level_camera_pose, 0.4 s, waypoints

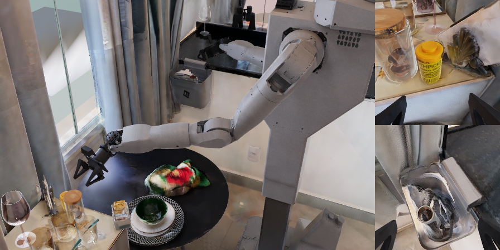R 103 1070 2321, -55 57 61, 75 1 66, 88. L -418 1106 1230, -55 37 -74, -80 1 60, 67. Base. Camera 1349, 0 56 83, 100 0 0
R526768830445557561575501566088 L395777558445537426420501560067 B500500500

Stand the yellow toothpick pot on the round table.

R526768830445557561575501566090 L395776558445537426420500560069 B500500499
